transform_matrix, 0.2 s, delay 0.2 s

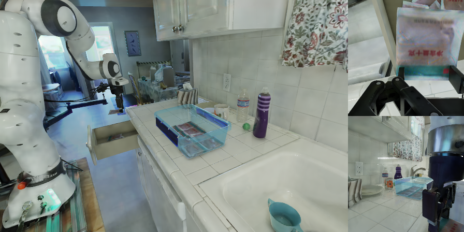R 401 376 74, 1 -3 -100, 35 94 -2, 65. Camera 156 -695 438, 47 79 -38, 84 -53 -7
matrix: -0.936 0.352 0.013 0.401 0.352 0.936 -0.028 0.376 -0.022 -0.022 -1.000 0.074; gripper: 0.065

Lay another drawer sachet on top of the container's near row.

matrix: -0.949 0.315 0.013 0.443 0.314 0.948 -0.048 0.334 -0.027 -0.041 -0.999 0.100; gripper: 0.055
